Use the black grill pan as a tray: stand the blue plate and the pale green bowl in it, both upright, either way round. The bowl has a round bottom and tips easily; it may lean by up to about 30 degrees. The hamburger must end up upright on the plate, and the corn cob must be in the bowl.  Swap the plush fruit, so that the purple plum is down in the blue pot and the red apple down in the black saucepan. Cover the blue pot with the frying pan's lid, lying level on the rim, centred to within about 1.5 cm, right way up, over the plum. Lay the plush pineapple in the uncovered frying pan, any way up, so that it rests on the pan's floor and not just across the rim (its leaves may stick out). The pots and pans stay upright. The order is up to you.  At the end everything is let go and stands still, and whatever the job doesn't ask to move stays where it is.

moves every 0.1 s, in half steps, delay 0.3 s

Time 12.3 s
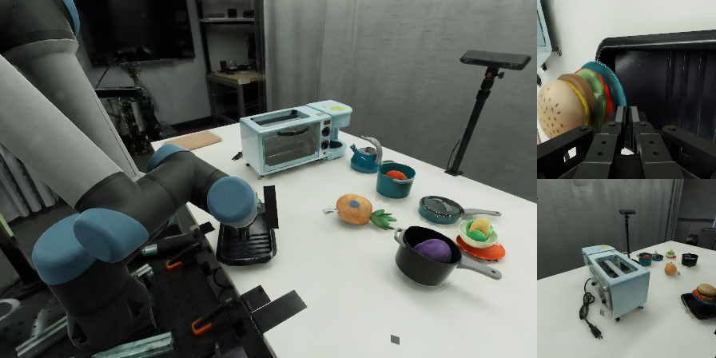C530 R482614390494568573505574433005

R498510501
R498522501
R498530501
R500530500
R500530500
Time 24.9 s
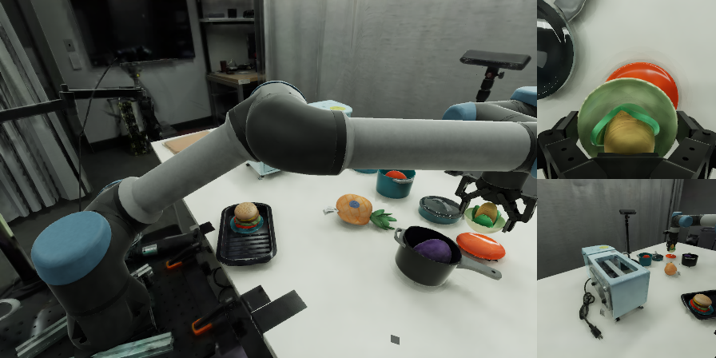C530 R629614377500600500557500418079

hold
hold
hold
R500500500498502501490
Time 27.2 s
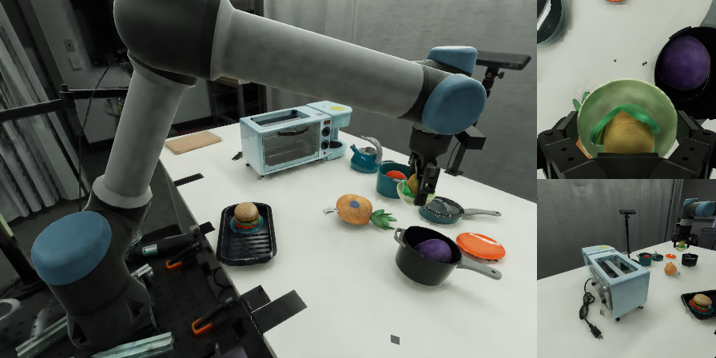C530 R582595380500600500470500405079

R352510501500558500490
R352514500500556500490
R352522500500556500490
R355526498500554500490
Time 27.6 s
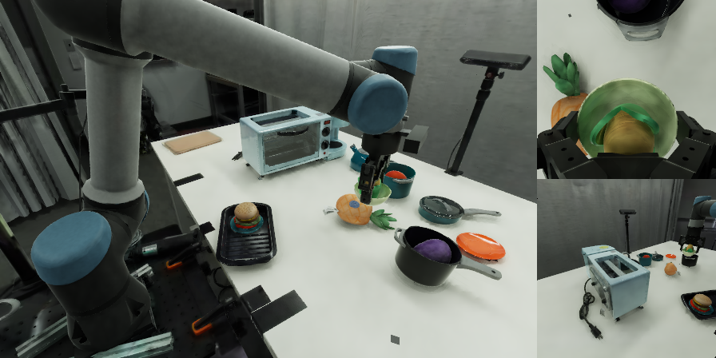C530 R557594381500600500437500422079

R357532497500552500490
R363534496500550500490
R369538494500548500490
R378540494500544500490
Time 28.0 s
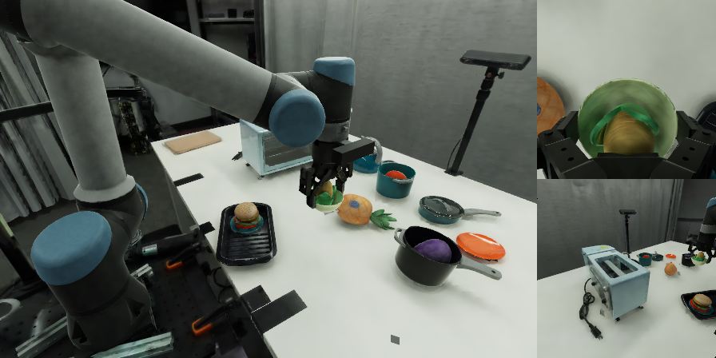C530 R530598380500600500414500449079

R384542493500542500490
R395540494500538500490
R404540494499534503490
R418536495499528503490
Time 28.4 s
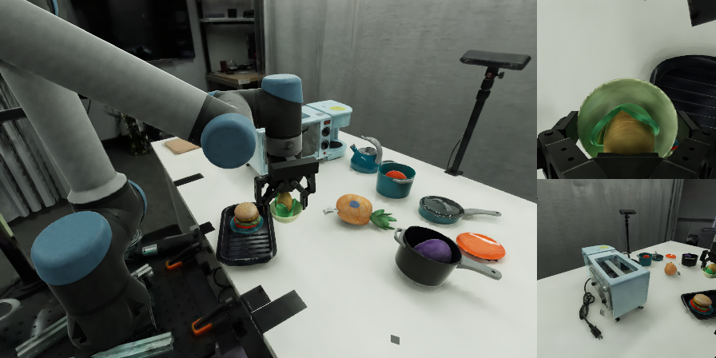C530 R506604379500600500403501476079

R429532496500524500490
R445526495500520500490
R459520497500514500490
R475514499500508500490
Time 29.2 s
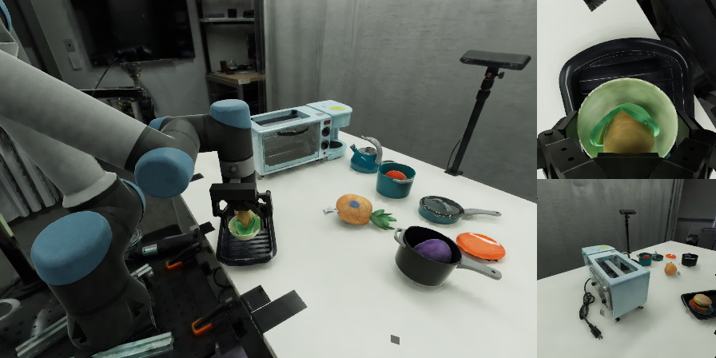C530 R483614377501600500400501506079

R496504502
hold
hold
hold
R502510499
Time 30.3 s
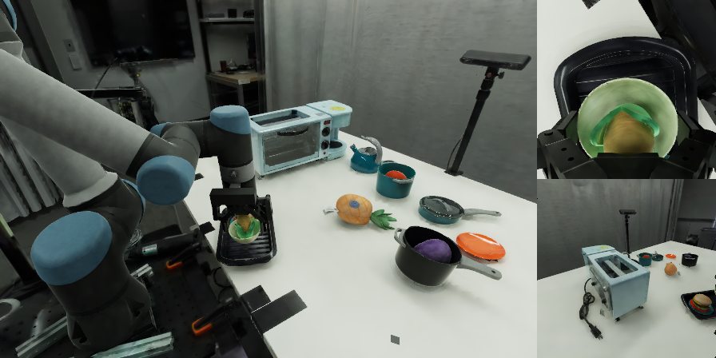C530 R483617377501600500400501506079

R500528500
R500522500
R499516498
R499510498
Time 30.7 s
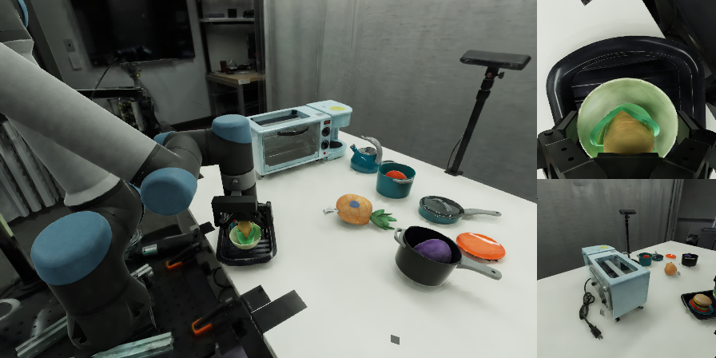C530 R483622377501600500400501506079

R499510498
R498508501
R498504501
R500502500499498503514
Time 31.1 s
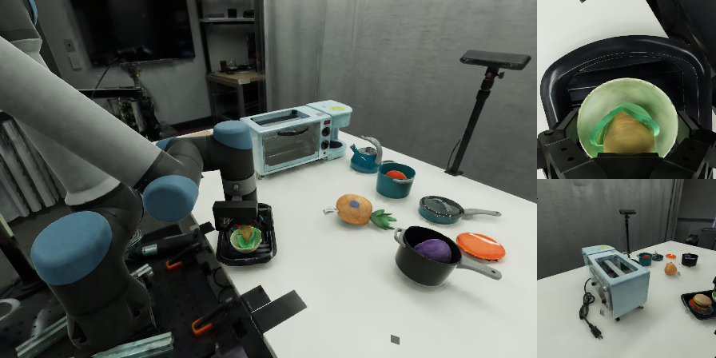C530 R483625377501600500400501506079

R499502498499498503506
R500500500500500500506
hold
hold
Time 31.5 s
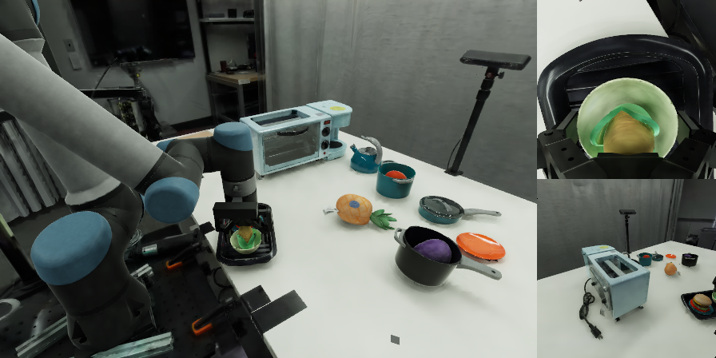C530 R483625377500600500400500505080

hold
hold
hold
hold
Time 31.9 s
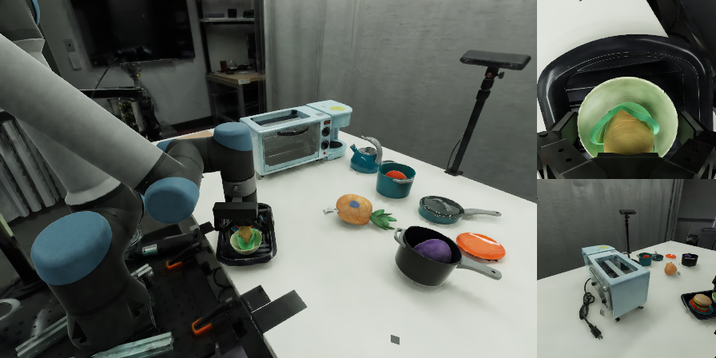C530 R483625377500600500400500506085

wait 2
R500490500
R500478500
R502466499
R502462499
R502446499
R502432499
R503428501500500500487
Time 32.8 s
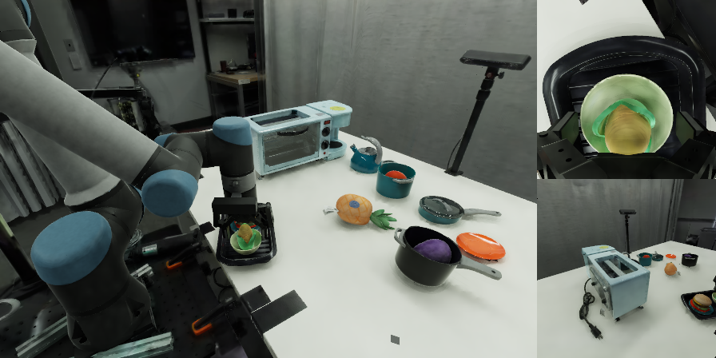C530 R483622377500600500400500506085

R503434501500500500487
R500460500500500500487
R502482499
hold
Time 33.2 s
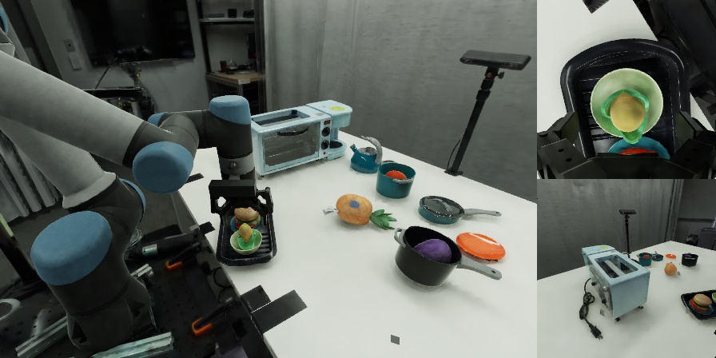C530 R483610377500600500400500506079

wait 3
R509496500
R535484499500510500500
R574470498500520500500
R615460494500534500500
R650456491500542500500
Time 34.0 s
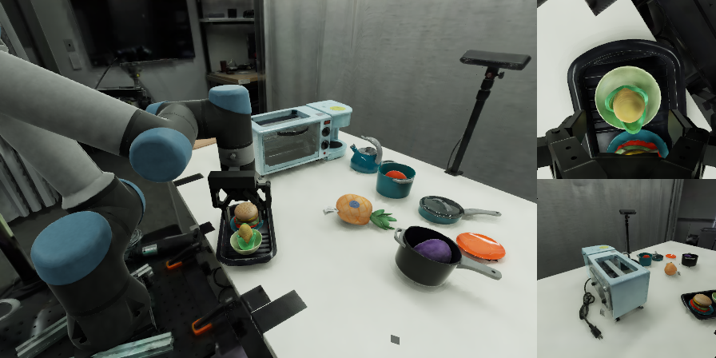C530 R484606377500600500400500506072

R678458484500550500500
R697466477500554500500
R709478469500556500500
R716492461500558500500
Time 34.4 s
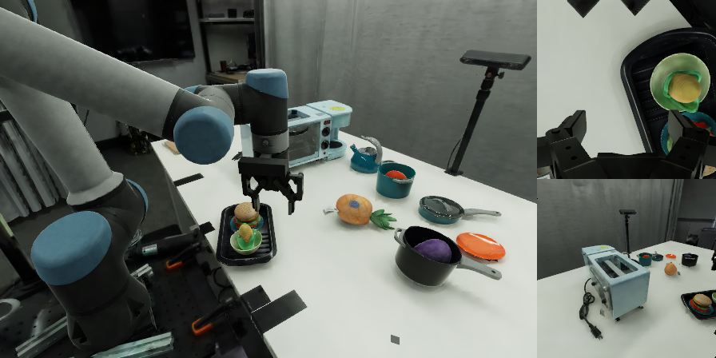C530 R506599376500600500404500527072

R713508454501558502500
R700524449501558502500
R681534447501554502500
R657540448498548501500
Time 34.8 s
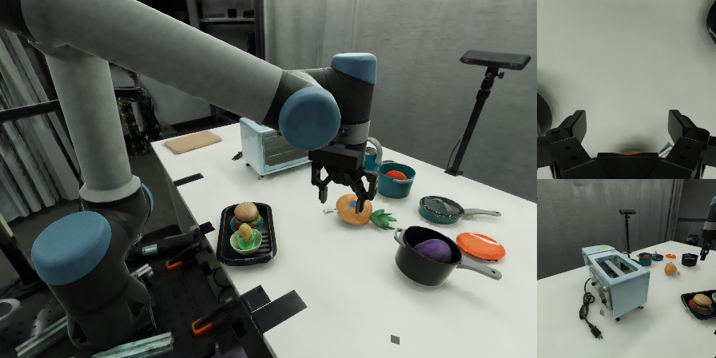C530 R544595370501600500419500559072

R628542452498540501500
R593538463500530500500
R556528478501518502500
R523514489501508502500
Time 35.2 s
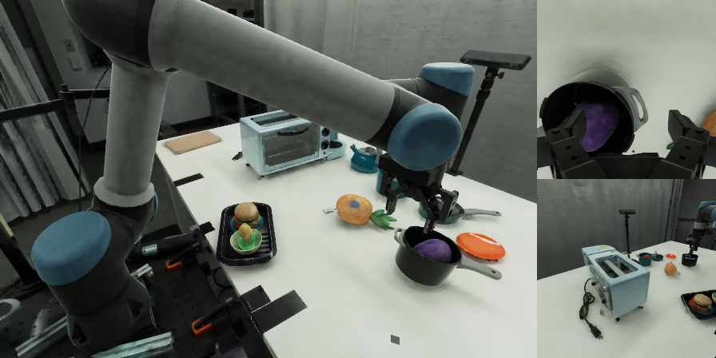C530 R577600361500600500443500582072

R505506497
hold
hold
hold
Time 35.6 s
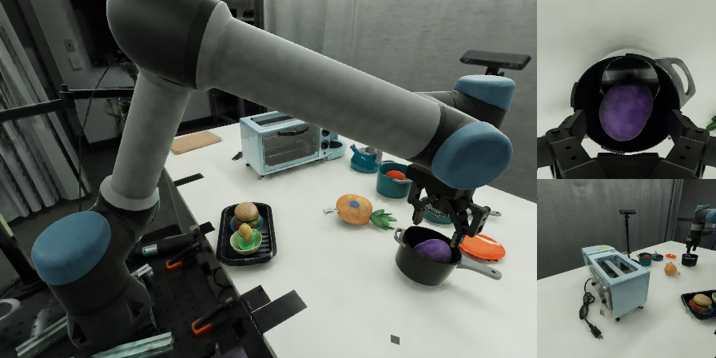C530 R587604357500600500452500588072

R500506500500510500500
R503508501500518500500
R504512500500532500493
R506514499500536500493
R506514499500542500490
R506514499500540500500
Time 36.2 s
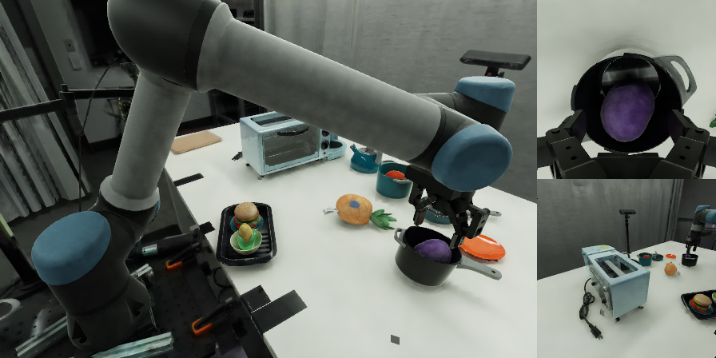C530 R587605357500600500459500591072

R506512499500538500493
R506512499500534500500
R506512499500524500500
R506514499500514500500
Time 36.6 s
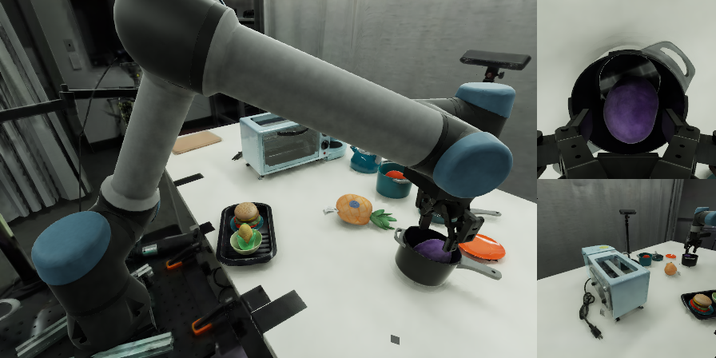C530 R588607357500600500483500599062

R504520500
R504526500
R502528499
R500530500
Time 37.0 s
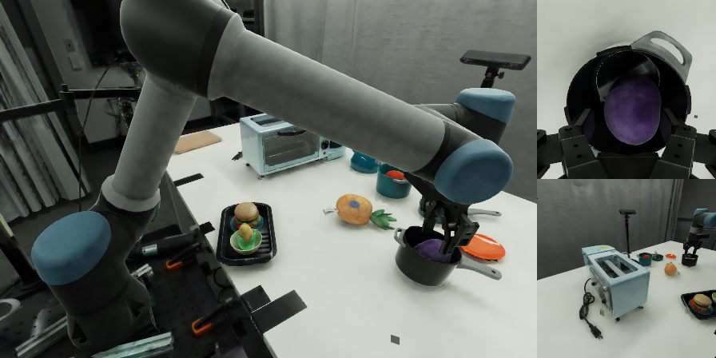C530 R589610357500600500497500600058

R498526501
R500524500
R500514500
R498508501
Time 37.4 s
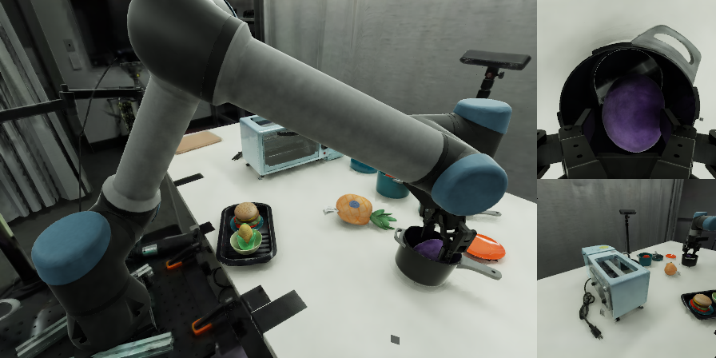C530 R589614357500600500497500600058

R498504501
R498504501
R498504501500500500470
R498502501500500500470
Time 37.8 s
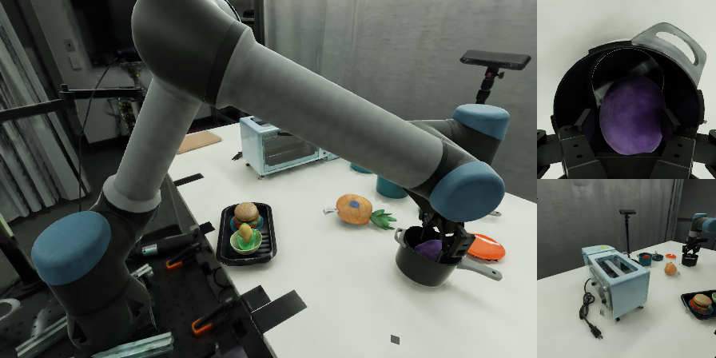C530 R589616357500600500497500600058

R500502500500500500471
R500500500500500500483
R500500500500500500482
R500500500500500500482
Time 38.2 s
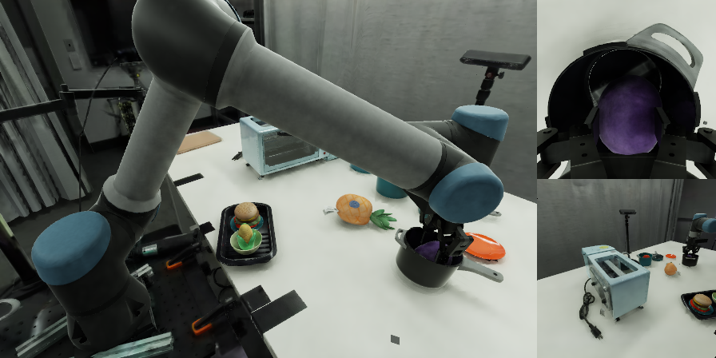C530 R589617357500600500497500600045

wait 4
R500472500
R500444500
R500406500
R502388499
R502372499
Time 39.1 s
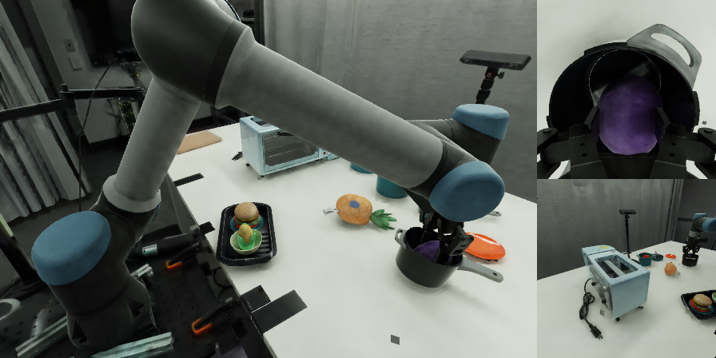C530 R589615357500600500497500600046

R502370499
R502370499
R502370499
R502388499
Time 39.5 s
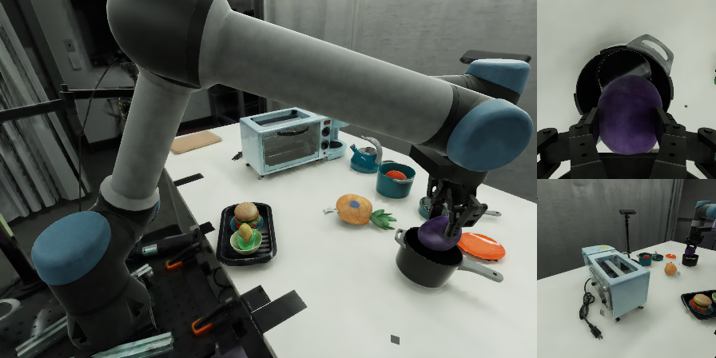C530 R589596357499600500497500600046

R502404499
R502444499
R502470499
R500490500
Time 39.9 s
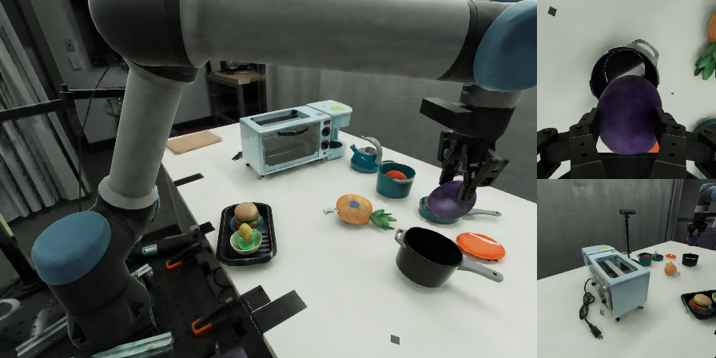C530 R589575357499600500497500600046

R500490500
R500492500
R500492500
R500494500
hold
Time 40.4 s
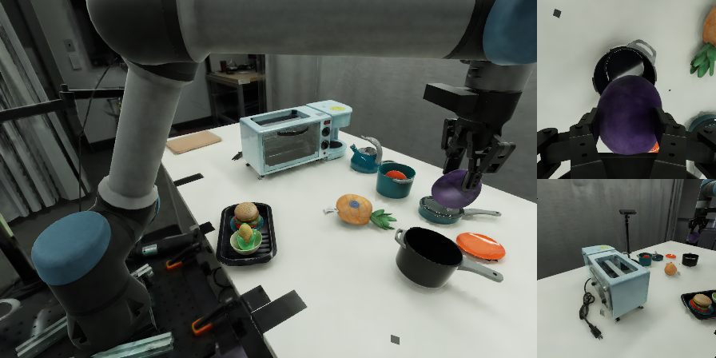C530 R589571357499600500497500600045

hold
hold
hold
R510510511500504500490
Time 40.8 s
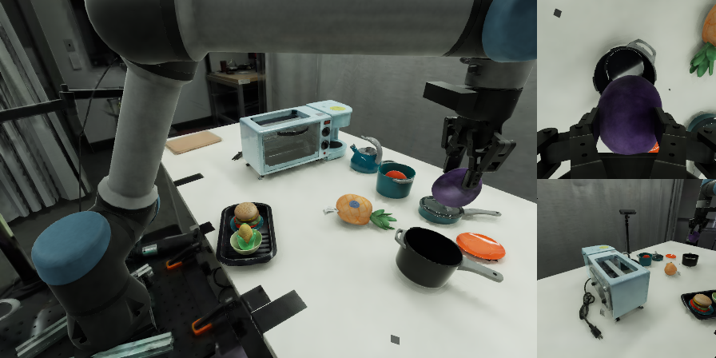C530 R589570357500600500497500600045

R530540544500512500490
R551578584500522500490
R561612619500530500490
R558626632500532500490
R546618624501528502490
R528586586501518502490
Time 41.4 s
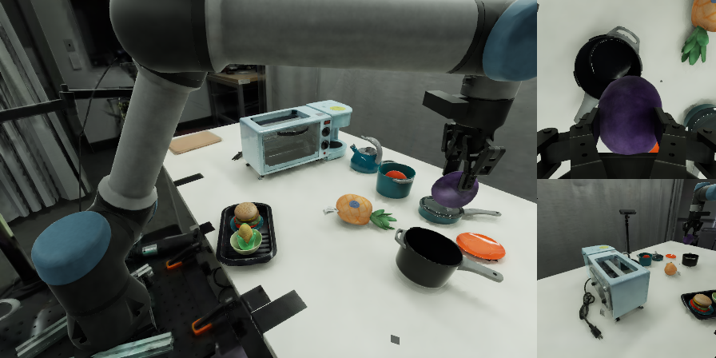C530 R595578366501600500506500600045

R511544541501508502490
R503518512
R501510502
R501510502
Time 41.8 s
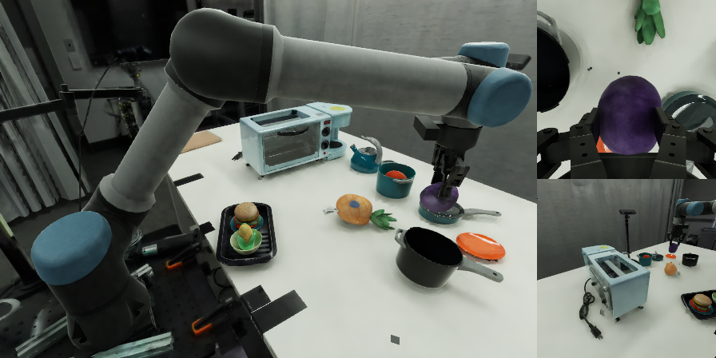C530 R602595385500600500521500598045

R498510501
R498510501
R498508501
R498504501
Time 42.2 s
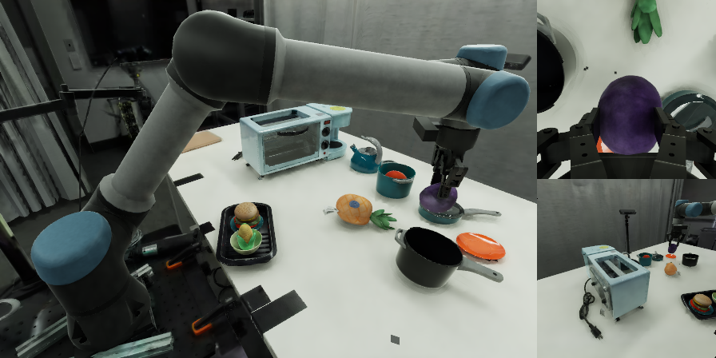C530 R603596386501600500522499598045

R498502501
R500502500
R500512500
R500520500
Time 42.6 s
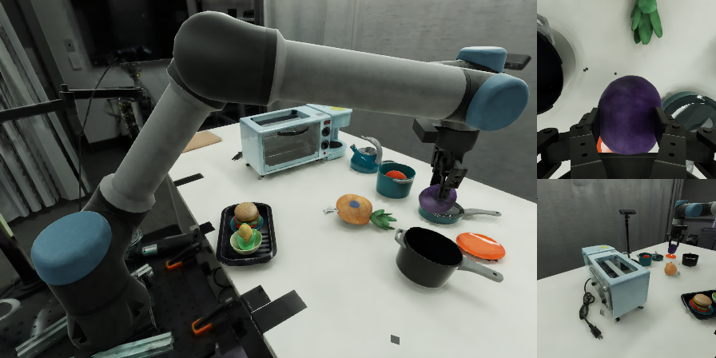C530 R602596386500600500522500598045

R500526500
R500528500
R498528501
R498528501
R500528500
